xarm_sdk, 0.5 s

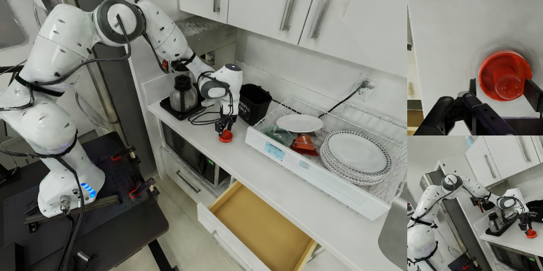R 633 -73 50, -4 -1 -100, 99 14 -4, 59. Camera 115 -597 754, 42 57 -71, 81 -59 0
arm.set_servo_cartesian([632.5, -73.4, 50.1, -177.8, 0.0, 98.0])
arm.set_gripper_position(594)

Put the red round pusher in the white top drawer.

arm.set_servo_cartesian([641.7, -74.7, 35.3, -179.8, -0.3, 98.3])
arm.set_gripper_position(163)
